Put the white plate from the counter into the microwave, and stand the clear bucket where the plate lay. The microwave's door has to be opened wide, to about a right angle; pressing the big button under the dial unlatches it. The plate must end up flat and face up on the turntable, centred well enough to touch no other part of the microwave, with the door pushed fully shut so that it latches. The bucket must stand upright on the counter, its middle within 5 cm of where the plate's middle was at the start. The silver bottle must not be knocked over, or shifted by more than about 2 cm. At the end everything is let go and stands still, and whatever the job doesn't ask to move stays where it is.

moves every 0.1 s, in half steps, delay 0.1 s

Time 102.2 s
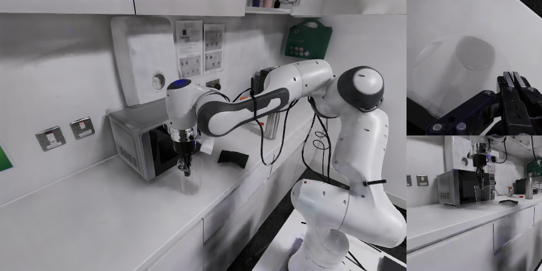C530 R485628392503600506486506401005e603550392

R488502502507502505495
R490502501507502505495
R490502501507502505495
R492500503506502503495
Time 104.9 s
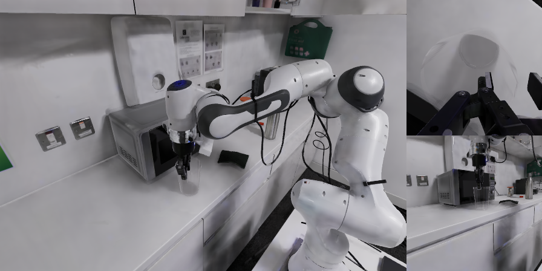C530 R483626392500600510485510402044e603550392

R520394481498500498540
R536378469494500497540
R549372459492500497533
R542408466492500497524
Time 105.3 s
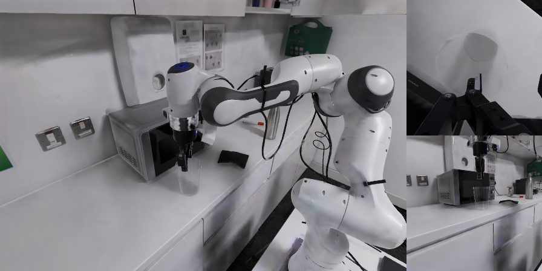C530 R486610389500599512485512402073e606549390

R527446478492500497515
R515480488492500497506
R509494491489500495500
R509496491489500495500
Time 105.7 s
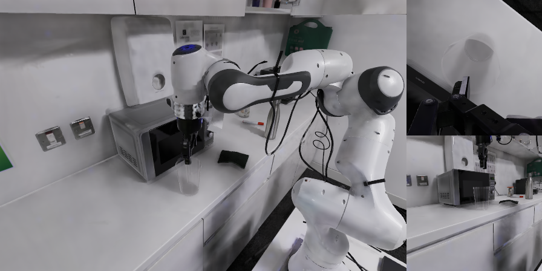C530 R489603387499599513485512402088e609548389

R507496491490500497500
R503496494492500497500
R501496496
hold
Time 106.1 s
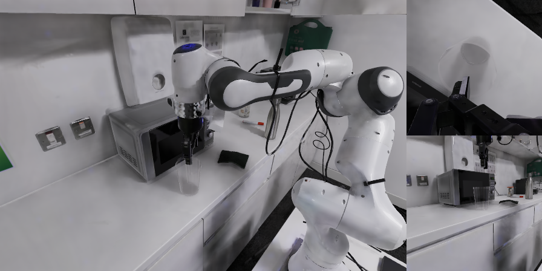C530 R490603386501600509484509402088e609549389

hold
R496500499
R496500499
hold
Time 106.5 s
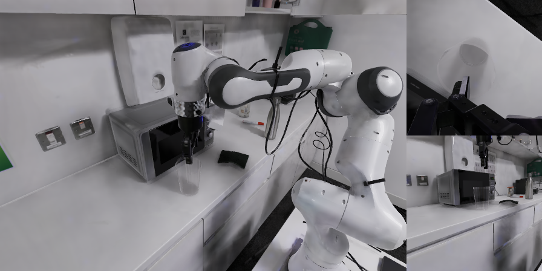C530 R490603386501600508485508401088e608549389

hold
hold
hold
hold
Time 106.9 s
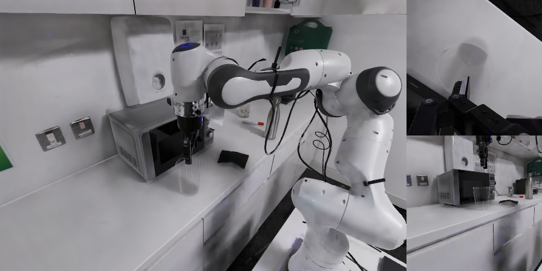C530 R490603386501600508485508401088e608549390

hold
hold
hold
hold
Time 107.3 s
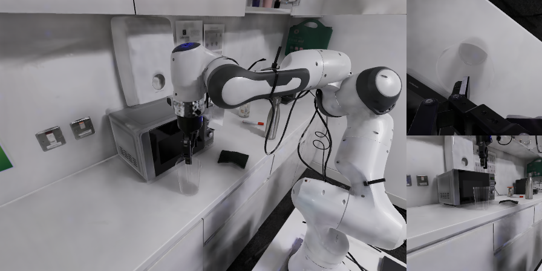C530 R490603386501600508485508401088e608549390

hold
hold
hold
hold
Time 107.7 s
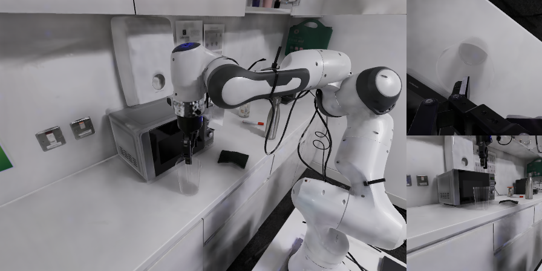C530 R490603386501600508485508401088e608549390

hold
hold
hold
hold
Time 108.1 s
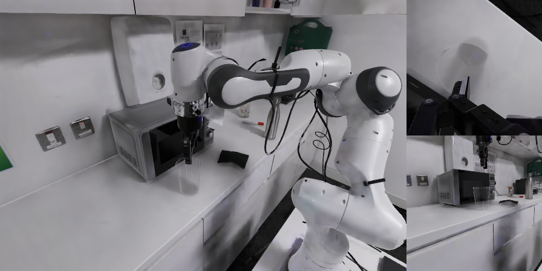C530 R490603386501600508485508401088e608549390

done
